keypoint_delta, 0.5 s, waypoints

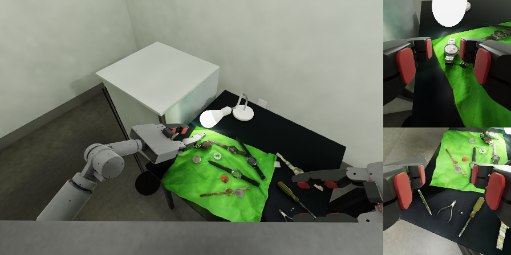R 324 567 184, -69 69 21, 32 3 95, 106. L -9 702 545, 62 53 58, 66 5 -75, 69. Base. Camera 760, 0 77 64, 100 1 0

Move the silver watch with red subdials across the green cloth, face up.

R500500500501500504498500496 L515518513491501508508503488 B500500500
